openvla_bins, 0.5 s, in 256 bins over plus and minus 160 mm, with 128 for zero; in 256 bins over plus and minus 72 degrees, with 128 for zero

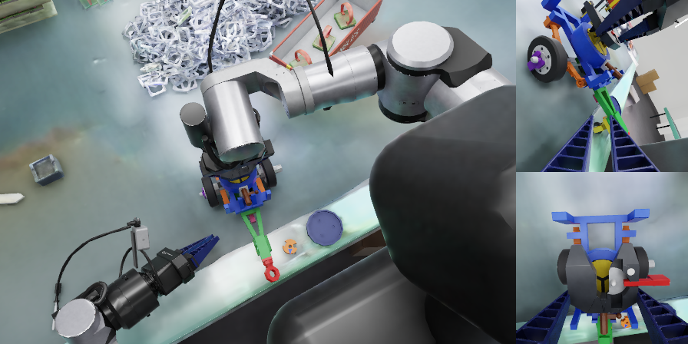R -44 -9 841, -5 20 98, 94 -31 12, 80. L -96 139 824, 71 -55 44, 52 -2 -86, 23. Camera 918, 0 -35 -94

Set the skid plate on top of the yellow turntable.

127 126 128 128 128 128 96 128 128 128 128 128 128 56
